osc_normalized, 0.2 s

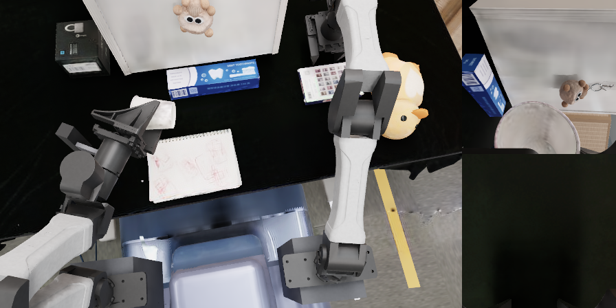R 511 -339 13, 24 1 -97, 4 -100 0, 58. L 324 73 179, 88 -46 -5, 5 -1 100, 66. Camera 3 -48 830, 32 -2 -95, -11 -99 -2

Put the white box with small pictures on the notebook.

[-0.072, -0.014, 0.000, -0.005, 0.057, -0.066, -0.60, 0.000, 0.000, 0.000, 0.000, 0.000, 0.000, -0.73]
